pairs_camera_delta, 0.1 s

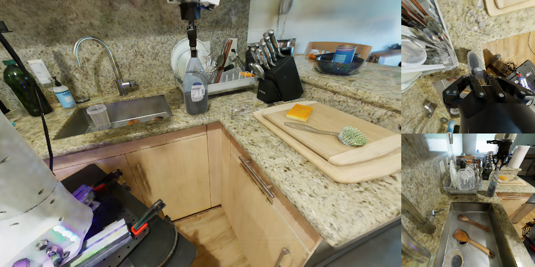R -28 -330 677, 6 84 55, 5 54 -84, 30. Camera 516, -7 -83 -55

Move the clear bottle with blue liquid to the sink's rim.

position x=-2 y=-19 z=-14 rotation rx=-0.2 ry=+0.0 rz=+0.2 grip=-30
